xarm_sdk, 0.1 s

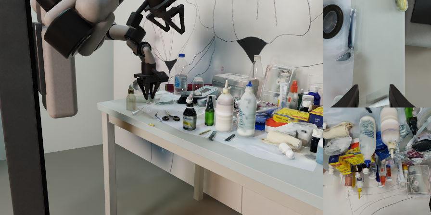R 281 -253 369, 57 1 -82, 2 100 3, 89. L 335 27 98, 1 -1 -100, -99 -12 -1, 25. Camera -205 -1116 401, 45 85 -27, 89 -46 1
right.set_servo_cartesian([280.8, -253.4, 369.0, 177.9, 35.0, 177.5])
right.set_gripper_position(843)
left.set_servo_cartesian([334.9, 27.5, 97.7, -179.3, -0.8, -83.4])
left.set_gripper_position(236)

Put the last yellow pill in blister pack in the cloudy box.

left.set_servo_cartesian([322.3, -5.9, 88.9, -180.2, -1.0, -79.3])
left.set_gripper_position(251)
